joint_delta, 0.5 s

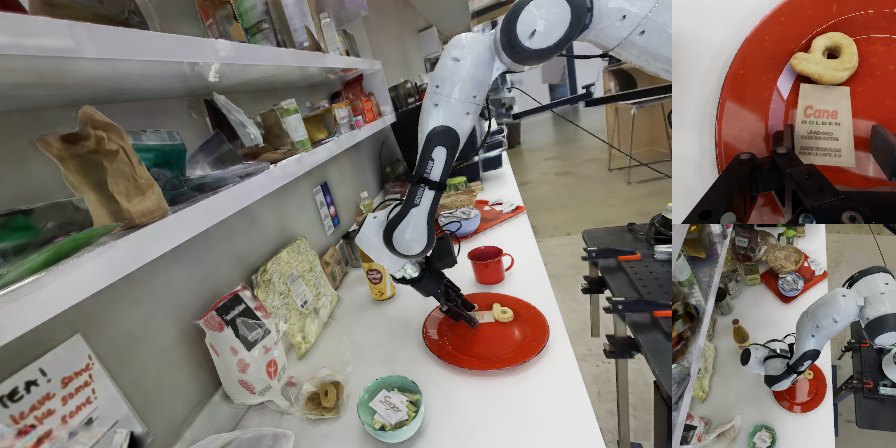R joints 3 46 5 -103 -5 113 1, 470 62 15, -56 -11 -82, -19 98 0, 58. Camera 346 746 537, 48 -83 -29, -87 -40 -31

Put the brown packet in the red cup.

R503500495500501500500499
